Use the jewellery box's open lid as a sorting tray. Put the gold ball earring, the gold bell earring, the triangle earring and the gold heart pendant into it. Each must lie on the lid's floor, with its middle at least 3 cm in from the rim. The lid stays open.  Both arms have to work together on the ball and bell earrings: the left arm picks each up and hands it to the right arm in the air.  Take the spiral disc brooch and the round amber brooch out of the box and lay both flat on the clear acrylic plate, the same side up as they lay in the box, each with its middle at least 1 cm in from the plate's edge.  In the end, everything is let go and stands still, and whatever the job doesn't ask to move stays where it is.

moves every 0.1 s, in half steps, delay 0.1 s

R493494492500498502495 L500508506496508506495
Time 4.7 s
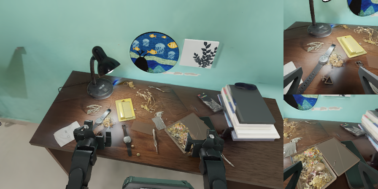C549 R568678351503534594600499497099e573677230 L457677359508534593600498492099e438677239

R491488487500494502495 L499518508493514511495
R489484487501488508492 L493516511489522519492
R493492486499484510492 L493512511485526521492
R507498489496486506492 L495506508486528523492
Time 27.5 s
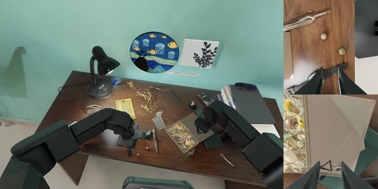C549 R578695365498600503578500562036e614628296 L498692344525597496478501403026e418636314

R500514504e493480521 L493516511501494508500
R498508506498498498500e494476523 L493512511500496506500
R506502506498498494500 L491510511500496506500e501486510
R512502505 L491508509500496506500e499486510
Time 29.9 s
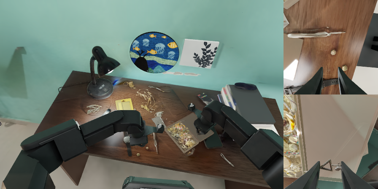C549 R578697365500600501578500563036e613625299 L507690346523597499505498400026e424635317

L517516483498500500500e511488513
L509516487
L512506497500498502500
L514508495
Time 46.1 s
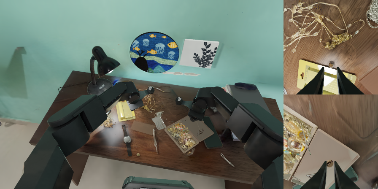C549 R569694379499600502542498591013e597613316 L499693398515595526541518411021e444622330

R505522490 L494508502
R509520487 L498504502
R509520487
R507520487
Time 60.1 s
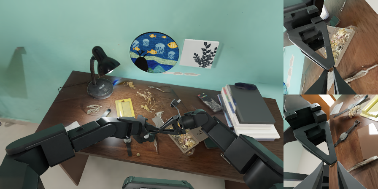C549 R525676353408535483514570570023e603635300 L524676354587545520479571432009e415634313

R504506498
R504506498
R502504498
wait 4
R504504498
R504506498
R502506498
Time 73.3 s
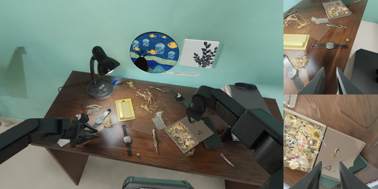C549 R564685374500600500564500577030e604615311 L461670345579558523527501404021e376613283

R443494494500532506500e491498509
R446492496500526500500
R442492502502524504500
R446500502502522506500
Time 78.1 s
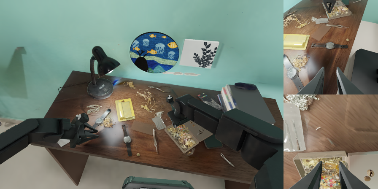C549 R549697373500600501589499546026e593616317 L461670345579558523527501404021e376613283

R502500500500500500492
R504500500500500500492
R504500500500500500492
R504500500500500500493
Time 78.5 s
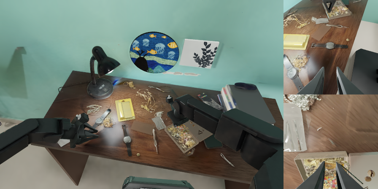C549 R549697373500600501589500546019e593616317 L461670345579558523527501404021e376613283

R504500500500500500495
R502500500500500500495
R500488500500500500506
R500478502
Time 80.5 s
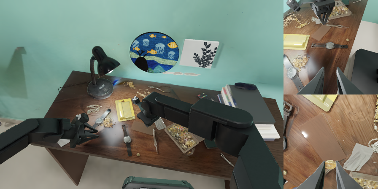C549 R514691370498600500571501570019e571611325 L461670345579558523527501404021e376613283

R500520504502498498500
R496526498
R487524493
R486516495498496500500
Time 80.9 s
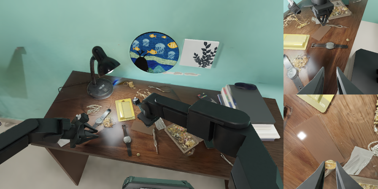C549 R515695371499600501571500570019e570612325 L461670345579558523527501404021e376613283

R490512497
R492514499500498498500
R492516497
R488516495
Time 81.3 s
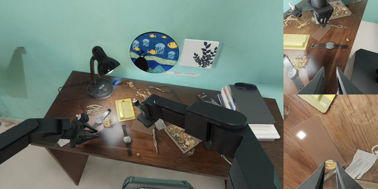C549 R515697371500600501571500571019e568613325 L461670345579558523527501404021e376613283

R488512495
R490508497
R490504497
R490502497
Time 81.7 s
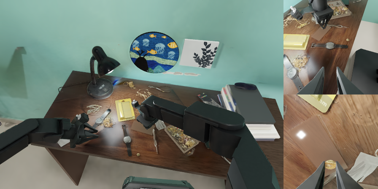C549 R514698371500600500571499571019e567614325 L461670345579558523527501404021e376613283

R490502495
R490502495
R490502495
R492500497
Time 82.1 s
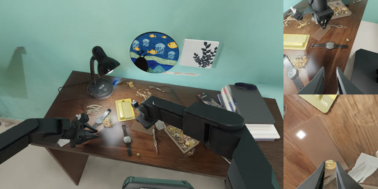C549 R514699371500600500570499571019e567615325 L461670345579558523527501404021e376613283

R496500498
hold
Re496492502
R500500500500498500514
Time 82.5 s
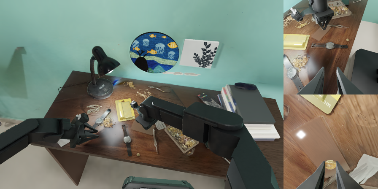C549 R513699370500600501570500571019e566615325 L461670345579558523527501404021e376613283

R502496502500498498512
R502494506502500498508e502502500
R502494506e504502500
R496496502
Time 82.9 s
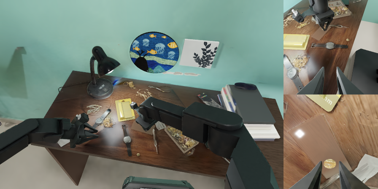C549 R514699370502600501569498572029e566615325 L461670345579558523527501404021e376613283

hold
R504474504
R504448504
R495430492502488504496
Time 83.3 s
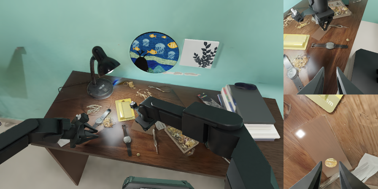C549 R512696369501600499569500572029e567613325 L461670345579558523527501404021e376613283

R501424486504480504500
R499452458502474502500
R488472439502470502500
R488488449502478502500
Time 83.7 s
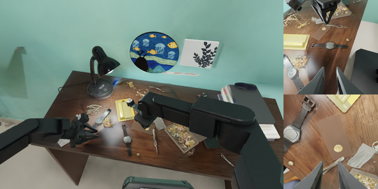C549 R509686363498600501557500582026e572608326 L461670345579558523527501404021e376613283

R492496448502476500500
R498500444502474498500e514484501
R505502454502480498500e512480501
R498498450502478498500
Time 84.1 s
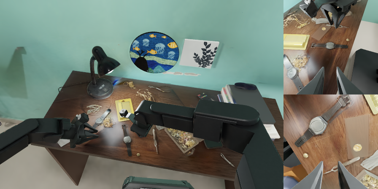C549 R506686353497600501545500589026e574607326 L461670345579558523527501404021e376613283

R496500446502474500500
R501504454502478498500
R503512460502482498500
R503520464502482498500
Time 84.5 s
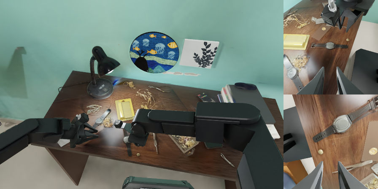C549 R503686344496600501531500595026e574606326 L461670345579558523527501404021e376613283

R501522460500480498500
R504522468500486498500
R504526478500492498500
R505530486500494498500
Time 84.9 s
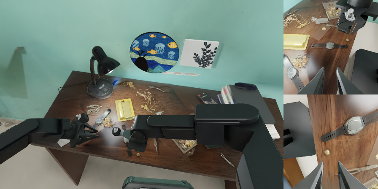C549 R502688339496600502521499598026e574607326 L461670345579558523527501404021e376613283

R507530489500496496500
R508526493
R506524498500498496500
R504524498
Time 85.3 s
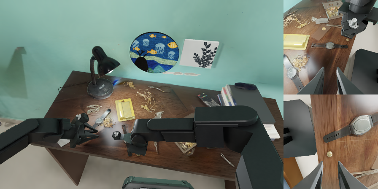C549 R502691338496600502519499598026e573609326 L461670345579558523527501404021e376613283

R502524496500496496500
R500522494
R500518496
R502514496
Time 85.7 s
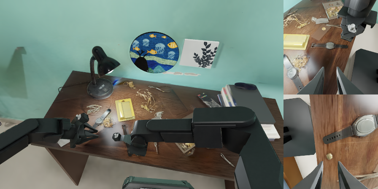C549 R502693338497600501518499598026e573609326 L461670345579558523527501404021e376613283

R504512496
R502512496
R502512496
R502512496
R502508496
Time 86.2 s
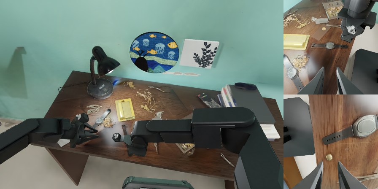C549 R503694338497600502518499598026e572610326 L461670345579558523527501404021e376613283

hold
hold
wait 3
R500512498500498498500
R500522498
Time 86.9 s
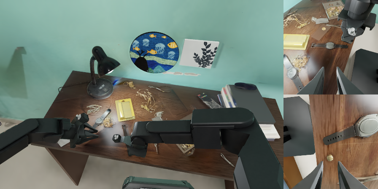C549 R503695337498600502517499599026e572611325 L461670345579558523527501404021e376613283

R500526498498498498500
R502520500
R502512506
R502508504500500498500
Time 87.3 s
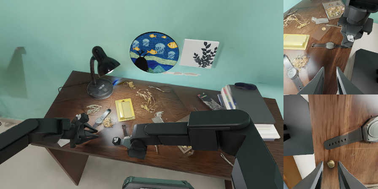C549 R503699337499600501515499599026e570612325 L461670345579558523527501404021e376613283

R502504500500500498495
R500502500500500498495
R500500500500500500492
R500500500500500500492
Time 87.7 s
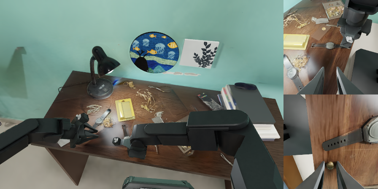C549 R503700337500600501515499599020e570613325 L461670345579558523527501404021e376613283

R500500500500500500492
R500500500500500500494
hold
hold
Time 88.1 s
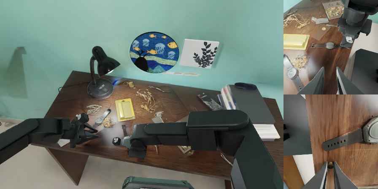C549 R503700337500600501515499599011e570613325 L461670345579558523527501404021e376613283

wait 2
R502486502
R504474504
R511438509500506502500
R519408517502514504500
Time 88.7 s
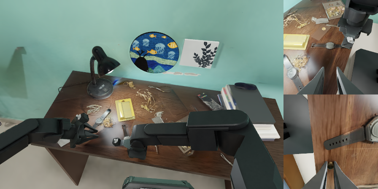C549 R503698335502600499516501599011e572611325 L461670345579558523527501404021e376613283

R545416537504516506500
R567448541502516504500
R575470539502518502500
R573474539502518502500
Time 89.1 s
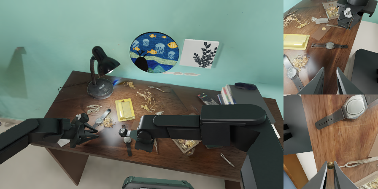C549 R513689341501600500526500597011e580605324 L461670345579558523527501404021e376613283

R569474541502516504500
R571480545502518504500
R575482547502520502500
R578482553504522502500
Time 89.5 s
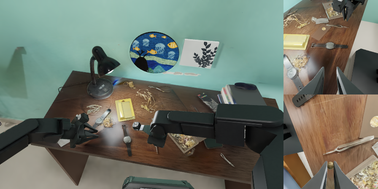C549 R524688345500600499533500595011e589603322 L461670345579558523527501404021e376613283

R578480553504520502500
R580480553502520502500
R580480553504522502500
R580480555504522502500
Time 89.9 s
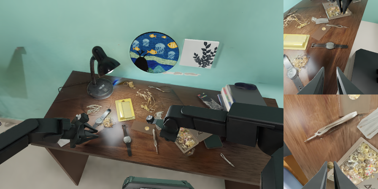C549 R537688351500600499542501591011e596602319 L461670345579558523527501404021e376613283

R580480551504520502500
R580480555504522502500
R582480550504522502500e538494477
R584480552506522502500e538498475
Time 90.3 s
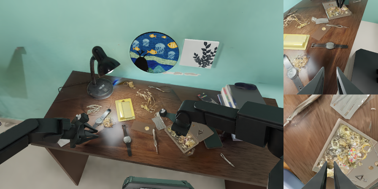C549 R551688359500600499552501585011e602600316 L461670345579558523527501404021e376613283

R584484550504522502500
R585498538502522500500
R579510537502522502500
R570516531500520504500
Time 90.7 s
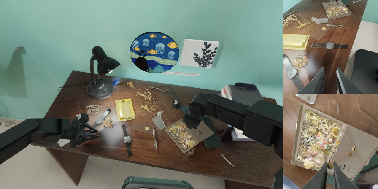C549 R564687367500600502560499580011e606600313 L461670345579558523527501404021e376613283

R562518526500518502500
R552514522502516500500
R531504516502510502500
R519508509500506502500
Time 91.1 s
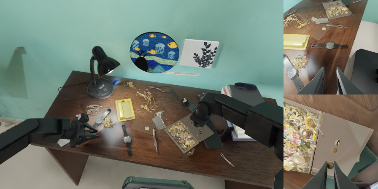C549 R572691370500600501566499575011e606602313 L461670345579558523527501404021e376613283

R508514505
R508516503
R500514504500502500500
R494506506
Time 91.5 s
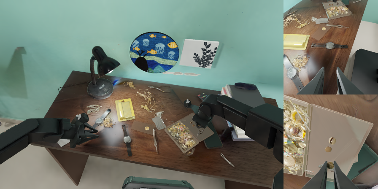C549 R575694370500600501568499573011e606603313 L461670345579558523527501404021e376613283

R494506506
R498508504
R502512502
R498510502
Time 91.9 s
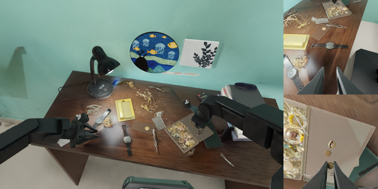C549 R575696371500600501568499573011e605605313 L461670345579558523527501404021e376613283

R496506502
R496502502
hold
hold
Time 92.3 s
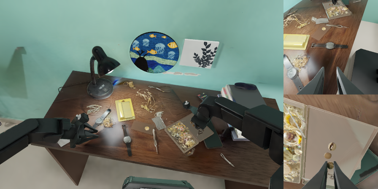C549 R574697371500600501568499573011e604605313 L461670345579558523527501404021e376613283

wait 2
R498498502500500500512
R498498502498500500512
R498498502500500500509
hold
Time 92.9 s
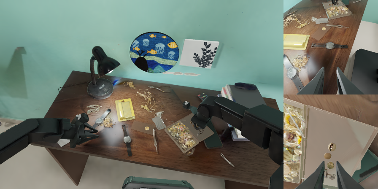C549 R574697371500600501568499574021e604605314 L461670345579558523527501404021e376613283

hold
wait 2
R502474500
R504448502
R498438502502488502517
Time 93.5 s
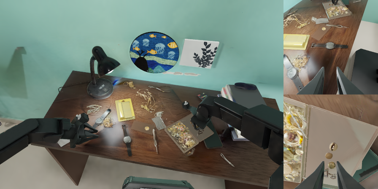C549 R573696370501600499567500574021e604605314 L461670345579558523527501404021e376613283

R507434508506480502517
R502452498506474500510
R495466488504468500500
R489474483504466502500
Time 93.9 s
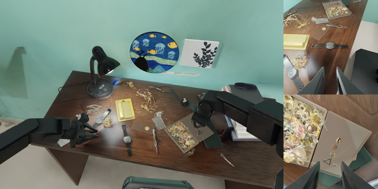C549 R570687369499600501551500586037e607599313 L461670345579558523527501404021e376613283

R493480482504466500500
R494482478504466500500
R495484480504466500500e515492489
R490484479504466500500e515494489
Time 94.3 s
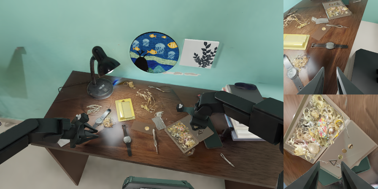C549 R567685365498600502530498595037e608597313 L461670345579558523527501404021e376613283

R487484483506470502500
R484490477504468502500
R484492477502466502500
R491500483504466502500
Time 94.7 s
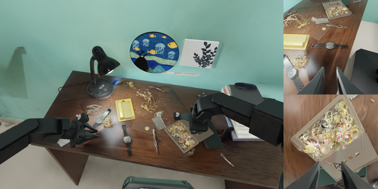C549 R562685359497600503502497600037e609597312 L461670345579558523527501404021e376613283

R489504489504468502500
R493500492502482500500
R498504498500492498500
R498510500
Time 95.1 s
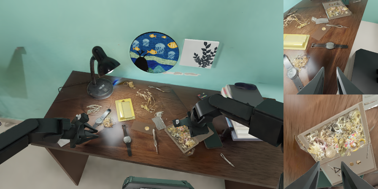C549 R561686358495600504488495599037e609597312 L461670345579558523527501404021e376613283

R500514502500496498500
R500518500500494496500
R502522498498496496500
R500522498
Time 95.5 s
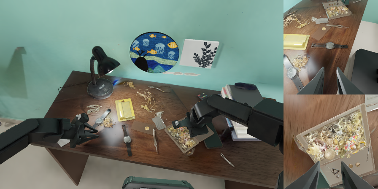C549 R561688358496600504484495599037e607598313 L461670345579558523527501404021e376613283

R502518500498498496500
R504514498
R502510500
R502508500
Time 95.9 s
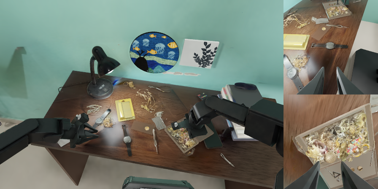C549 R560689358497600504483496598037e606599313 L461670345579558523527501404021e376613283

R502508500
R502506500
R502506498
R502504498
hold
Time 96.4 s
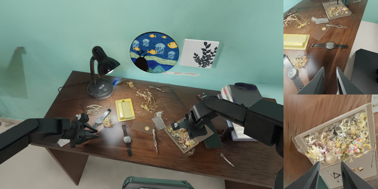C549 R561690357497600503483496598037e606599314 L461670345579558523527501404021e376613283

hold
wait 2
R500512500498498498500
R500522500496496496500
R500526500
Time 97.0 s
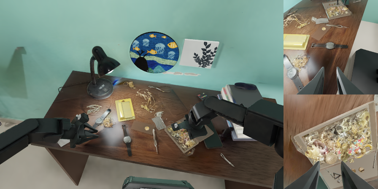C549 R561692357499600502481498598037e605600314 L461670345579558523527501404021e376613283

R500520500
R504512502498500498500
R502508500
R498504502500500500495
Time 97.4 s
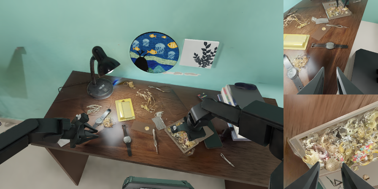C549 R561695357500600501480499598037e603601315 L461670345579558523527501404021e376613283

R500500500500500500495
R502500500500502500492
R502500500500502500492
R500498500500500500492
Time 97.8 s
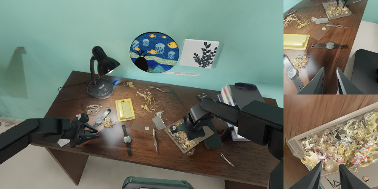C549 R561696358500600501480499598027e602601316 L461670345579558523527501404021e376613283

R500500500500500500493
R500498500500500500495
R500498500500500500495
R502486500500500500506
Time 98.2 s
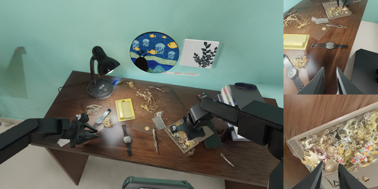C549 R561696358500600501480499598026e602601316 L461670345579558523527501404021e376613283

R502474502
R481452509500510502500
R455430519502520502500
R438444528506518502500
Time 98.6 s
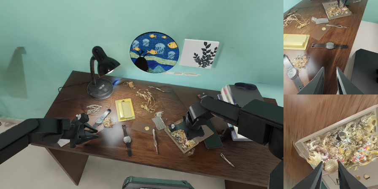C549 R558690357501600498490502599026e601600317 L461670345579558523527501404021e376613283

R424468527506516504500
R409484522502516504500
R413486524502518502500
R420490526502520504500e455526517
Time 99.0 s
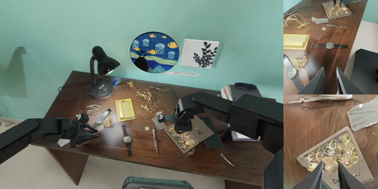C549 R544686362501600500504500600026e595600320 L461670345579558523527501404021e376613283

R423494523500520504500e459530513
R421498520498522506500
R419496524502522504500
R419492524502522504500
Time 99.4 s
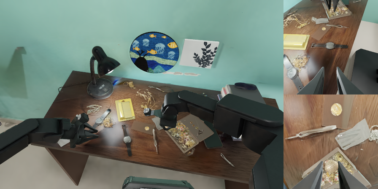C549 R530686366501600501519499598026e585604323 L461670345579558523527501404021e376613283

R419496520500520504500
R419498522500522504500
R421498522500522504500
R427510519500522504500
